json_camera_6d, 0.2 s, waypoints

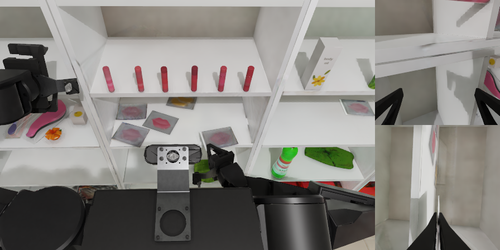R 73 72 831, -41 -63 66, -4 -71 -70, 3. L -322 -123 592, 1 -48 88, -3 88 48, 100. Camera 715, 1 -65 -76
{"right": {"position": [0.073, 0.072, 0.831], "rotation": [-0.910, 0.319, -0.266, -0.043, -0.708, -0.705], "gripper": 0.003}, "left": {"position": [-0.322, -0.123, 0.592], "rotation": [0.999, 0.032, 0.010, -0.033, 0.875, 0.482], "gripper": 0.100}}

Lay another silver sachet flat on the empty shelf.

{"right": {"position": [0.092, 0.111, 0.802], "rotation": [-0.913, 0.305, -0.271, -0.031, -0.714, -0.699], "gripper": 0.000}, "left": {"position": [-0.322, -0.123, 0.592], "rotation": [0.999, 0.032, 0.010, -0.033, 0.875, 0.482], "gripper": 0.099}}
